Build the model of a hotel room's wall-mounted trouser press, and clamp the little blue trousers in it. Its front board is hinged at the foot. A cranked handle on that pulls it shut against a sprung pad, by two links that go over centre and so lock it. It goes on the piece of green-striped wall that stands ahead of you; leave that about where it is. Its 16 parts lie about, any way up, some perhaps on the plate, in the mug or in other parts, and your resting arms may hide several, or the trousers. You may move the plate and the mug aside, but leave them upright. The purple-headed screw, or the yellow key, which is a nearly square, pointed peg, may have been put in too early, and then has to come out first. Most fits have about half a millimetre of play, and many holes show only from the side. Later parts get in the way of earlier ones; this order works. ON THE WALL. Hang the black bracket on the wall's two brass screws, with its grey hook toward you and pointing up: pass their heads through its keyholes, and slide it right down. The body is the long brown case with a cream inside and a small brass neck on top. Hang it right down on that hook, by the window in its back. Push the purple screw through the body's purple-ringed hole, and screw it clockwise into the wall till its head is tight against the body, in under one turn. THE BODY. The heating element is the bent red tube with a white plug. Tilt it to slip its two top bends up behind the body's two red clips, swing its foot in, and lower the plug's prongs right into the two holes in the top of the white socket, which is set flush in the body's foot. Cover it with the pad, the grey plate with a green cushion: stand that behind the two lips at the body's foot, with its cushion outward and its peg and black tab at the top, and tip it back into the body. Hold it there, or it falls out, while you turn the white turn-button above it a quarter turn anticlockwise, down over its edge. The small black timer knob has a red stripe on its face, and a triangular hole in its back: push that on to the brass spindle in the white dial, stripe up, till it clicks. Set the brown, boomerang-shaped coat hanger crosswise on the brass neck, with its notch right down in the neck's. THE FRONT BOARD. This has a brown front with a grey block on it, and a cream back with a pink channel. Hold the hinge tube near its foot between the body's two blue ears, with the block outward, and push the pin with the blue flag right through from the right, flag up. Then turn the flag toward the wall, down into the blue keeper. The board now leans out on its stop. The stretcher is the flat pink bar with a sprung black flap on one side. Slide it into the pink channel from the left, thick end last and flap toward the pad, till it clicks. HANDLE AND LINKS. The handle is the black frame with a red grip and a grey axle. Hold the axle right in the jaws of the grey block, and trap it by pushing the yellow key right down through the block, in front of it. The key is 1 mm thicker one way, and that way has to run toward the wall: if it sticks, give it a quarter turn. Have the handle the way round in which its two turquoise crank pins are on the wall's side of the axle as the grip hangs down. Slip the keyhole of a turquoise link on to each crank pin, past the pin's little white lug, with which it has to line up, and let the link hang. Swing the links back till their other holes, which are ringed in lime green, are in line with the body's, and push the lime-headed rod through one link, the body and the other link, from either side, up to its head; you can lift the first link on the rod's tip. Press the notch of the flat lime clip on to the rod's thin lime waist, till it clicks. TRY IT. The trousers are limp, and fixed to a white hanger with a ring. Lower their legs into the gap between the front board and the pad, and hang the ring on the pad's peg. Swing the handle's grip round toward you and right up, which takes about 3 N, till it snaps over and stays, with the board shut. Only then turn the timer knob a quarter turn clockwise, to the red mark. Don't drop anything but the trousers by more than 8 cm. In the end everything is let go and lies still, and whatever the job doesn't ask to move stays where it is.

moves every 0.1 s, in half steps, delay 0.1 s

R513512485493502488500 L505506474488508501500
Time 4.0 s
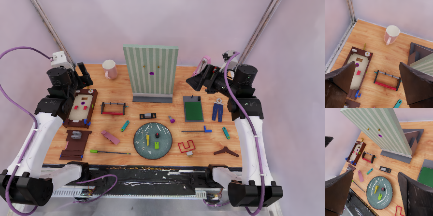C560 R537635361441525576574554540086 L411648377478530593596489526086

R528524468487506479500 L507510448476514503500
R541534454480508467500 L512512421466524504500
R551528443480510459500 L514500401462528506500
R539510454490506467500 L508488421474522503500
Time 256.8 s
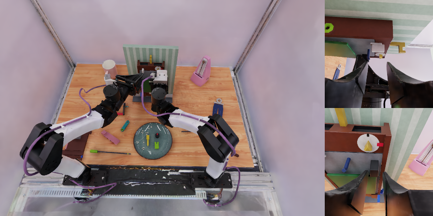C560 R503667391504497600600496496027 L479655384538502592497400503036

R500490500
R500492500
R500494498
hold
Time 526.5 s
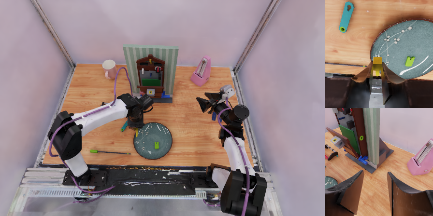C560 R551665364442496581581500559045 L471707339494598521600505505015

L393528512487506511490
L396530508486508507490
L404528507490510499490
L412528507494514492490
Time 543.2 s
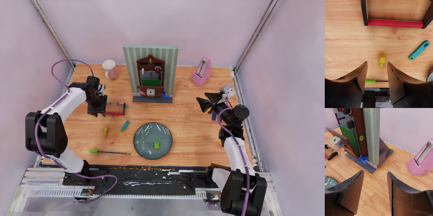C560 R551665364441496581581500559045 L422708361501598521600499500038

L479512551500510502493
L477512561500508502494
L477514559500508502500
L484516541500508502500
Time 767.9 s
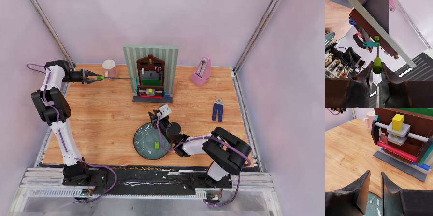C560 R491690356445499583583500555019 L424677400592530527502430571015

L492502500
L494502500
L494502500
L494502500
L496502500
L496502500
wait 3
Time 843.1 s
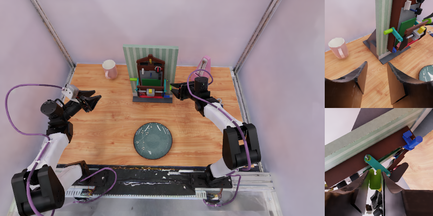C560 R517680386451545575498585448021 L429665365561496579579501439038

R480474531516504499490
R478468533518504499490
R478462535520504499490
R478460535522504501490
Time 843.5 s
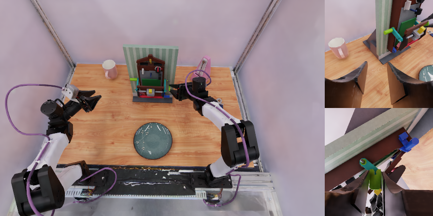C560 R516683387451547573499584445021 L429665365561496579579501439038

R482458531522504501490
R486456527522504501490
R488452527524502501490
R488450527524502501490
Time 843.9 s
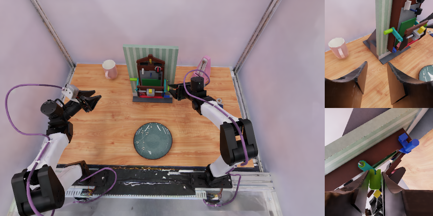C560 R515684388452548573499583444021 L429665365561496579579501439038

R488450527524502501490
R488450527524502501490
R489454523522502501490
R493464518518502501490
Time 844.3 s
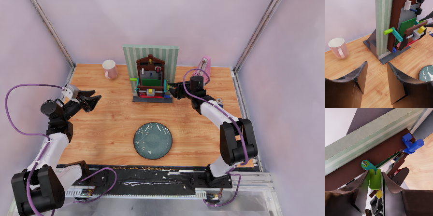C560 R514682389452546575498585447021 L429665365561496579579501439038

R497476512514502501490
R498484508510500499490
R498492504
hold
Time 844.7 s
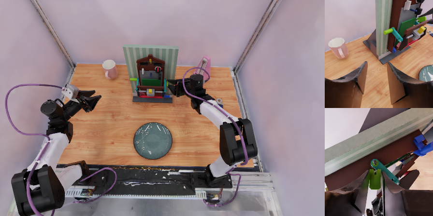C560 R513678391453540578497588453021 L429665365561496579579501439038

hold
R500504498
R500504498
hold
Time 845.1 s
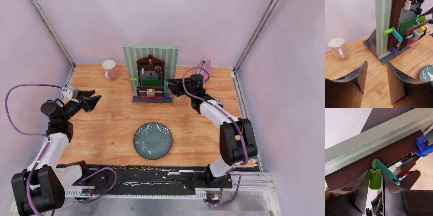C560 R513678391453540579498589454021 L429665365561496579579501439038

hold
R502504504
R504506508
R506506508
R507504510
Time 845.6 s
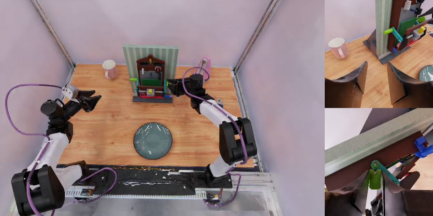C560 R513679392453540578499589454021 L429665365561496579579501439038

R509502512
R509500512
R508500508
R508496504
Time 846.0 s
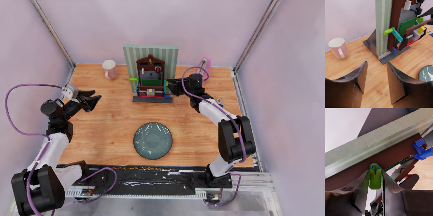C560 R513680393453541578499588453021 L429665365561496579579501439038

R508494504
R508492504
R506492502
R504494502
R506494502
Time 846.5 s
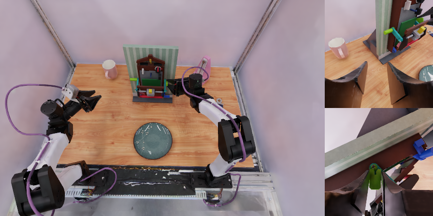C560 R513680393453541578499588453021 L429665365561496579579501439038

R504496502
R502496500
hold
hold
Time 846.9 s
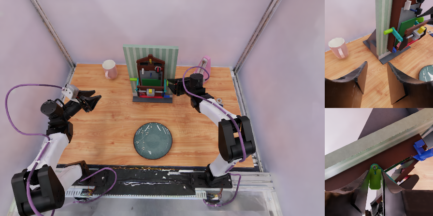C560 R513679393452540578499588453021 L429665365561496579579501439038

hold
R500500502
R500500504
R500502506
R501504510
R501508510
R501512512
R503514512
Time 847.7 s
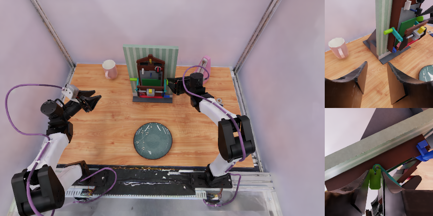C560 R513679394452539578498589454021 L429665365561496579579501439038

R503512512
R503510510
R502506508
R502504506
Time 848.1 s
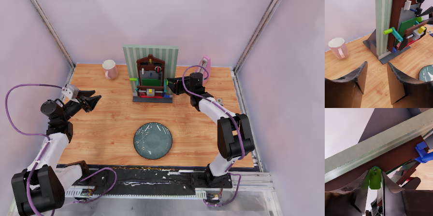C560 R513680395452540578499588453021 L429665365561496579579501439038

R502504506
R502504506
R502504506
R502504506
R502504504
R502502504
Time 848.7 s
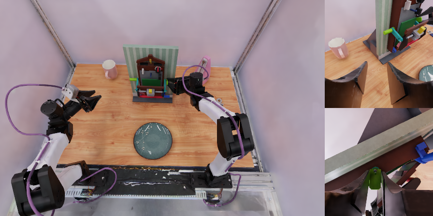C560 R513680395451540577499588453021 L429665365561496579579501439038

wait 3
R508506504
R512510507498506498490
R517514511498508498490
R521516511498510496490
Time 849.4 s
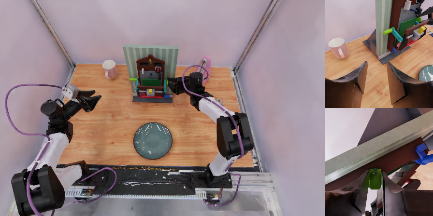C560 R513680396451540578499589454021 L429665365561496579579501439038

R519516509498510496490
R523518511496510496490
R527522512496512494490
R527522514496512494490
R531526516494514494490
R535530520494516492490
R535532520494518492490
R535530520494518492490
R535530520494518492490
R535530520494518492490
R535530520494518492490
R535530520494518492490
R535530520494518492490
R535530520494518492490
R535530520494518492490
R527522514496512494490
R517514509496508496490
R510508505498504498490
R504500502500502500490
R506500504
R506500504
R506502504
R506502504
R506500504
R506502504
R506502504
R506500504
R506500504
R504502502
R504502502
R504502502
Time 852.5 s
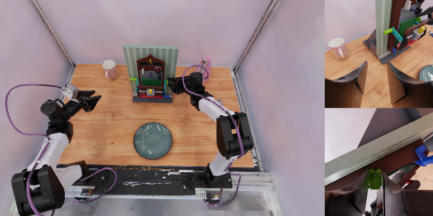C560 R513681396452540578499589454021 L429665365561496579579501439038

R504500502
R504502502
R504500502
R504500502
R504502502
R504500502
R504500502
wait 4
R502500500498500500519
R502500498500500500519
R500500498500500500518
R483500489498492502500
R465500480498486504500
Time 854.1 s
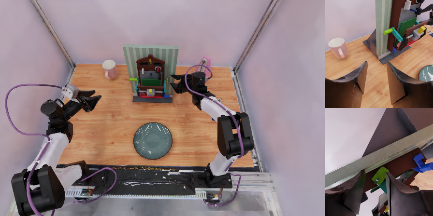C560 R518681399458540581497589455039 L429665365561496579579501439038

R463498480498486504500
R463498478498486504500
R469498482498486504500
R469498482498486504500
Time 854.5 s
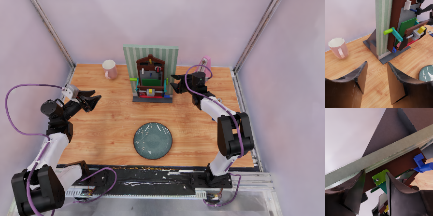C560 R518681399458540581497589455039 L429665365561496579579501439038

R473500484498488502500
R477500485498490502500
R487500491498494502500
R496500496
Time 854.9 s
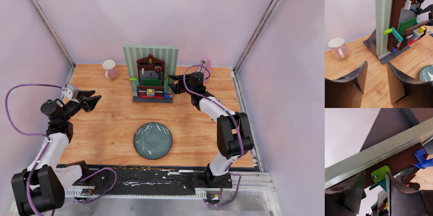C560 R515681397454540579498589454039 L429665365561496579579501439038

hold
hold
hold
hold
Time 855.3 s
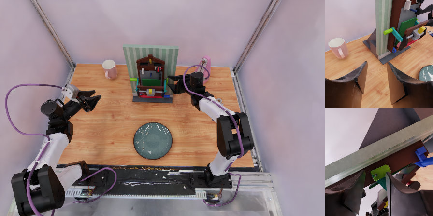C560 R514681397452540578498589454039 L429665365561496579579501439038

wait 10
R513492489
R525486475
R532480462
R533472448
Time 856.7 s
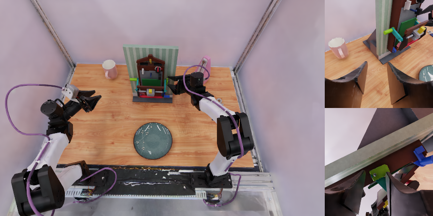C560 R515680396453540578498588453039 L429665365561496579579501439038

R548478435500496494500
R560492428495492488500
R576510432489486479500
R585526437484482469500
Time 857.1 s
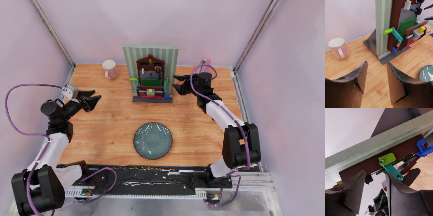C560 R522672390454539580499590456039 L429665365561496579579501439038

R573536444482478469500
R572536456482472463500
R570524464486468461500
R553516473490472469500
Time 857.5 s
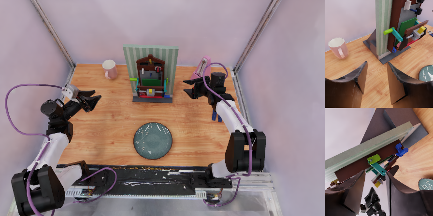C560 R536675385456551574513585449039 L429665365561496579579501439038

R555536477484470467500
R559554477478468463500
R573558484476464457500
R583554487477464453500
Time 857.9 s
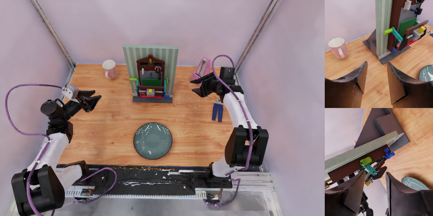C560 R546676385458561567533579448039 L429665365561496579579501439038

R583556485477464453500
R581558481475464453500
R583562483473464451500
R589564485473466449500
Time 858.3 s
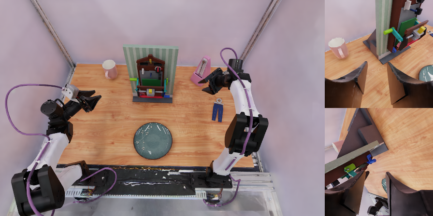C560 R559680388464574557555566449039 L429665365561496579579501439038

R591566487473466449519
R591566487473466449519
R591568487473468449514
R594568489473468449500
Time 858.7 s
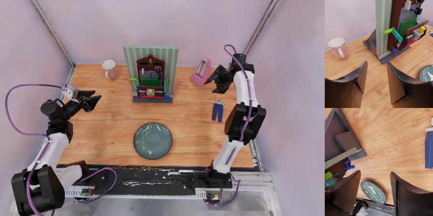C560 R571687391475585546575547453057 L429665365561496579579501439038

R569554482476476463500
R569556484478478463500
R573560488478478463500
R566552490480480467500
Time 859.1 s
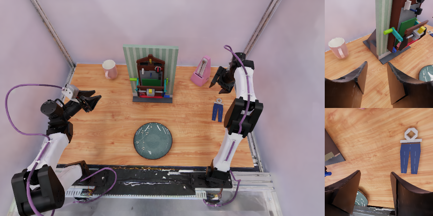C560 R581693393487592538587529460057 L429665365561496579579501439038

R568564496480482469500
R562568490480484471500
R558564493482484473500
R554558495487486477500
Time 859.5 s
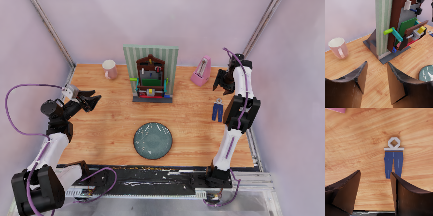C560 R589701394497595531593514466057 L429665365561496579579501439038

R542540500491490482500
R536534500495494486500
R530532500495496488500
R526534501495496490500
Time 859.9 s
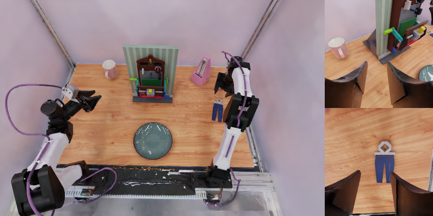C560 R593706395502596528595506470057 L429665365561496579579501439038

R524540497494496492500
R522544493492496494500
R522542491492498494500
R521544489492498494500
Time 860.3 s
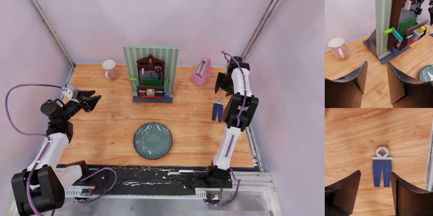C560 R594708396504596529596504471057 L429665365561496579579501439038

R519546487490498495500
R517544483490498495500
R513542479488498497500
R511538477488500497500
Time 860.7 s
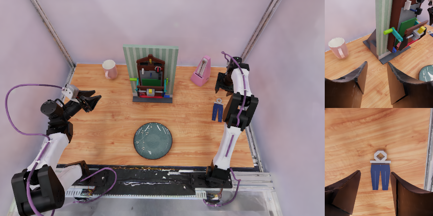C560 R596709398506595530596503472057 L429665365561496579579501439038

R511534477488500499500
R511534477488500499500
R509534477488500499500
R509532477488500499500
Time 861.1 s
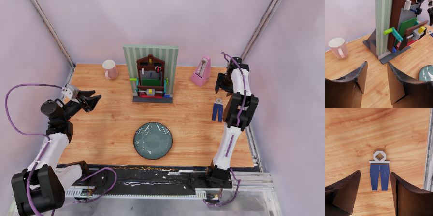C560 R596710397506595529596502472057 L429665365561496579579501439038

R507522484492500498500
R504510492
hold
R500494502
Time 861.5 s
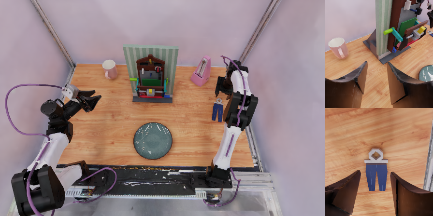C560 R597715394507597524596500472057 L429665365561496579579501439038

R498492504
R498492502
R498492502
R498492502
R498492502
R498494502
R498494502
R498494502
R500494502
R500494502
R500494502
R498494502
R500494502
R500494502
R500516504500504502500
R500532508500508502500
R501544510500510502500
R500556508498512502500
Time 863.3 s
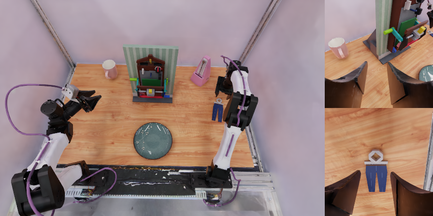C560 R597715396508596526596500471057 L429665365561496579579501439038

R500562502496512502500
R500564500494510502500
R502564498492508500500
R502562498492506500500
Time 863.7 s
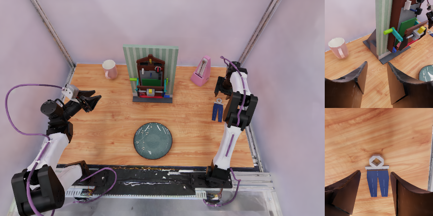C560 R598717397508596528595501468057 L429665365561496579579501439038

R502562496492506500500
R502562494492504502500
R502560494492504502500
R500554492490504503500
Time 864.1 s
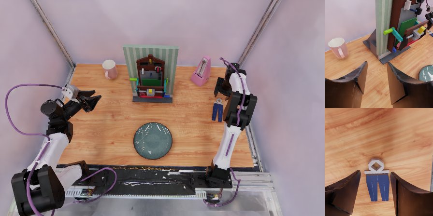C560 R598720398509595528594501467057 L429665365561496579579501439038

R498548492490502503500
R497544490490502503500
R499540490492502502500
R499538490492502502500
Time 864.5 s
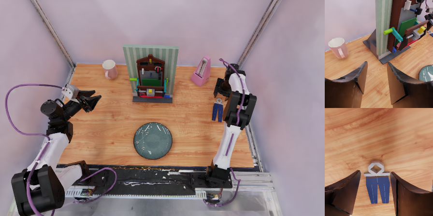C560 R598722398509596528594501467057 L429665365561496579579501439038

R497536490492502502500
R498528492494502500500
R498514494
hold
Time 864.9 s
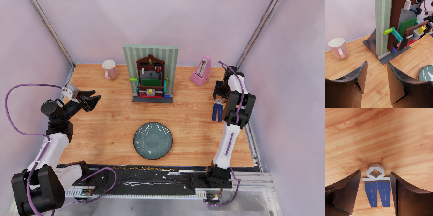C560 R598727397508597524594501466057 L429665365561496579579501439038

R502496500
R502496500
R502496500500500500460
R502496500500500500460
